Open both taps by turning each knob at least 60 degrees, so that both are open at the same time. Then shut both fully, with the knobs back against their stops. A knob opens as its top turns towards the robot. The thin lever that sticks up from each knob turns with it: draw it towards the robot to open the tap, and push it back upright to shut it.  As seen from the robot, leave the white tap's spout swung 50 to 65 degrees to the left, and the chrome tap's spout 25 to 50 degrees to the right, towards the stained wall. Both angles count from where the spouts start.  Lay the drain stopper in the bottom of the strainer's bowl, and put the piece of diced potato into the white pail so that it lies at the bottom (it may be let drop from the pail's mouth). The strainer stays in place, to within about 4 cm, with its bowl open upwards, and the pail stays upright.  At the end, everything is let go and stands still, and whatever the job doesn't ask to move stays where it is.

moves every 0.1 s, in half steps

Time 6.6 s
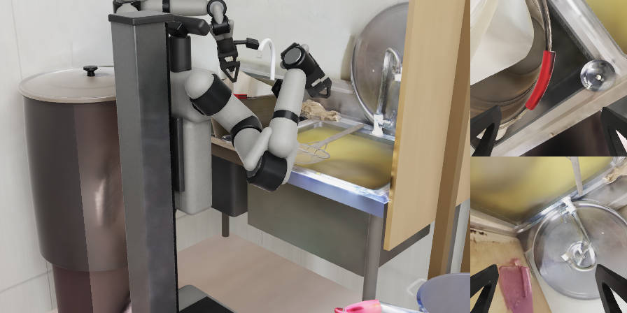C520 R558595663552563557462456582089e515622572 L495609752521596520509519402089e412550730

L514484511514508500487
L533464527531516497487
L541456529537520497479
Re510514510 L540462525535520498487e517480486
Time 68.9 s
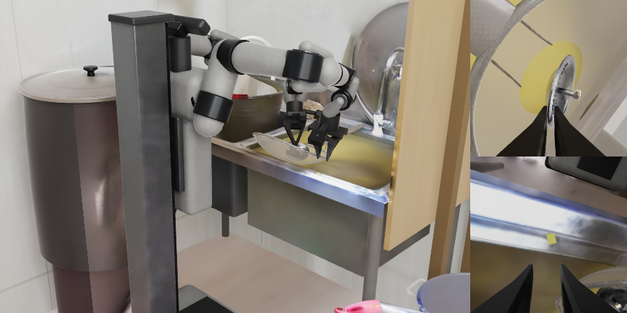C520 R561649657492599509412489547025e536565590 L547657711499583444500444417006e478580729

R500504497 L496502493e501494496
R500504497 L496502493
R500504497 L497502494
L497502497
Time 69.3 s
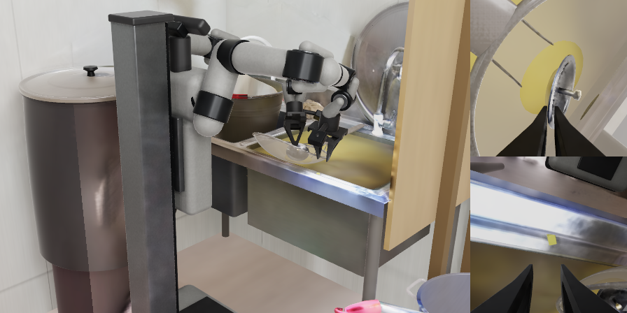C520 R561649657492599509412489547025e536565590 L546657711499583444500444417006e479579729

hold
hold
hold
hold
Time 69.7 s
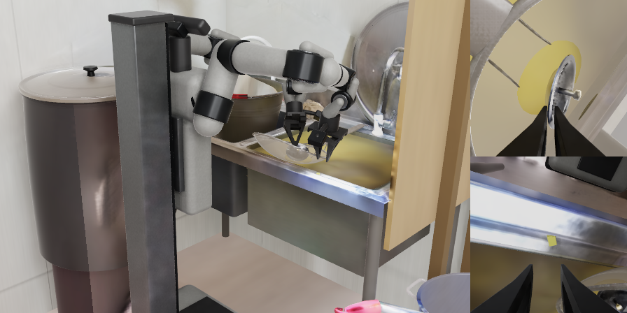C520 R561649657492599509412489547025e536565590 L546657711499582443500443418006e479579729

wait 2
R494522503499506501500 L500500500500500500520
R489544506500514503500 L500500500500500500520
R484554504499514504500 L500500500500500500516
R490546504499512501500
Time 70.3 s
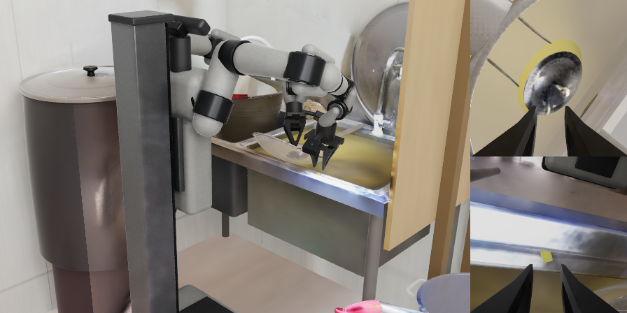C520 R559656657492599509416488553025e537567590 L546657711499582443500443418025e479579729

R497532506500506500500
R497528503 Le503486489
R501520501 L501480513e503474486
R500516500 L504458527
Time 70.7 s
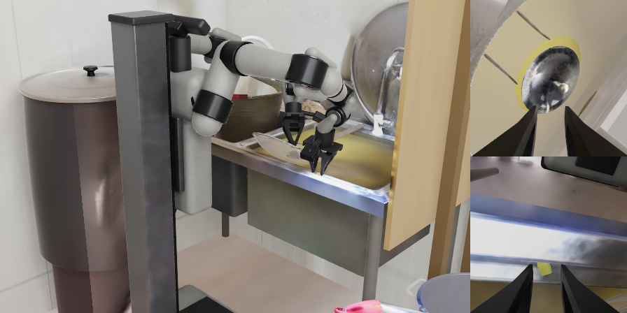C520 R558661658492599510417488554025e538568591 L546656711498581441500441419025e479577727

R500512500 L506442540
R499514499 L499442544
R499512496 L499438544
R499508496 L499434541
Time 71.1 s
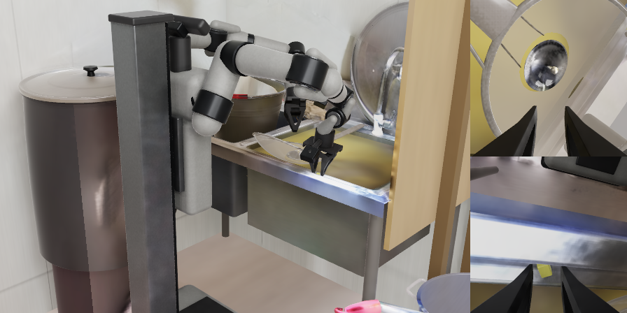C520 R558662659492599510416488554025e539569591 L546644717498581441499441419025e479571725

R497508497 L499432541e503456466
R497508497499502501475 L499432541e504458462
R497508497499502501475 L502432544507502499500
R497508497499500501489 L502432535
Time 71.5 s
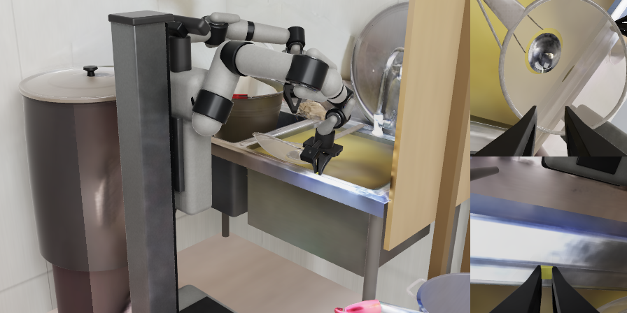C520 R558662658492599510417488554009e539569591 L546630726499581442501442419025e479564719

R497506497499500501493 L499446538513510496500
R496506499499500501493 L497456540521516493500
R497506497499500501493 L495460537528522491500
R496506499e503502503 L493476524518514496500e484478496
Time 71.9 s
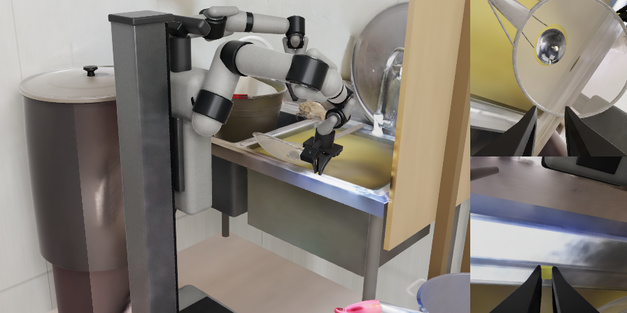C520 R558662658492599510417488554009e539569591 L547622730497587451488451413025e478559716

R496506499 L493478533520512494500
R497506497e503504503 L493488527514508497500e486488506
R499480496 L493480533521514493500
R501452493 L493472535527520490500
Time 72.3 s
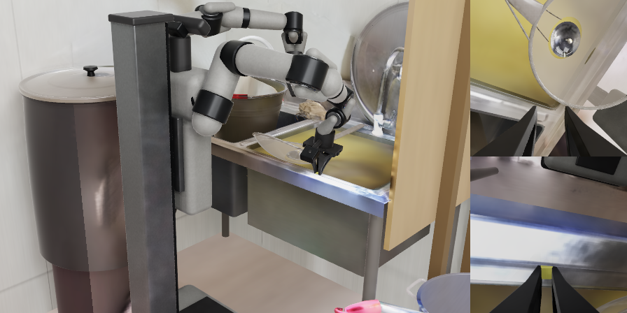C520 R558661658491599510417487554009e538568591 L546620734496593463478463410025e475556717

R503456494e489484494 L496476527518512493500e480480503
R506450494 L495474531520512494500
R504438501 L493478538527518493500
R506426511504512501493 L493468544532524490500
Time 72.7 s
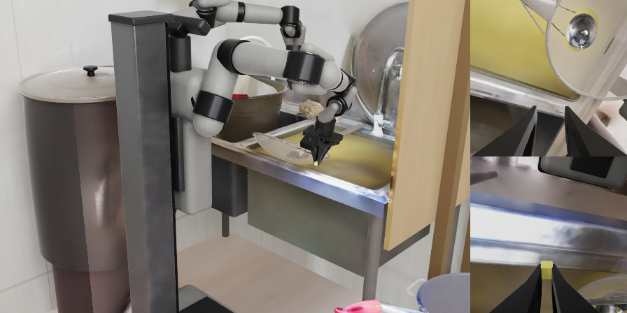C520 R557651658489599510418485555008e536565590 L546615738498597477465478409025e470551717

R503428517509522506493 L492464545532522490500
R497438520509528508493 L490468547532522490500
R493440524507530510493 L490470547531522489500
R489442528509530511493 L490468547530522490500
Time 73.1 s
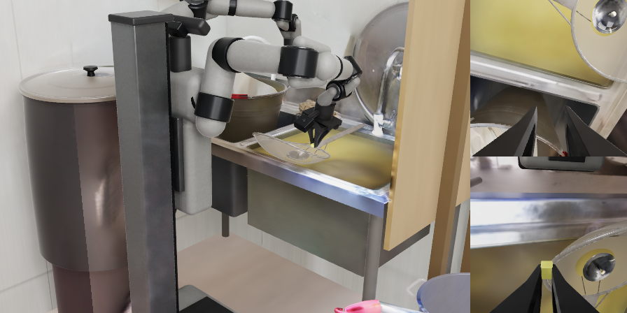C520 R555640662484597517429477567009e533562588 L545611744503600495451497413025e464547717

R493442530511532508493 L489466548531522491500
R492444528511532508493 L490466544531522491500
R492448525509528508493 L492470540528520491500
R494462517506518506493 L490478533521512493500
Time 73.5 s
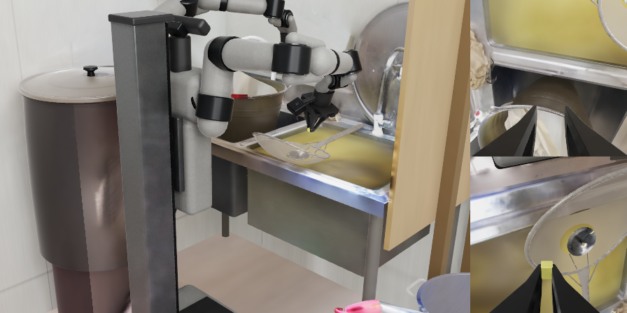C520 R553629669481594528448466579009e529560586 L545605751511598515438519424025e457543717

R500480506504508501493 L490480533518512493500
R503494500 L492478531520514494500
R500496500 L492478531520512494500
R500494503 L493484521513508496500
